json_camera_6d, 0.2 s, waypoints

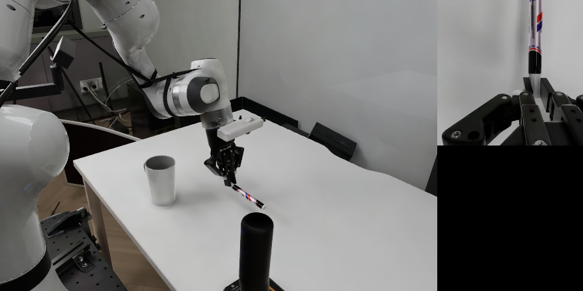R 33 102 1015, 20 94 26, -74 32 -59, 12. Camera 630, 0 -88 -47
{"arm": {"position": [0.033, 0.102, 1.015], "rotation": [0.637, 0.078, -0.767, -0.744, 0.323, -0.586], "gripper": 0.012}}

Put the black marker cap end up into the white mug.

{"arm": {"position": [0.018, 0.048, 0.974], "rotation": [0.666, 0.308, -0.679, -0.745, 0.313, -0.589], "gripper": 0.000}}
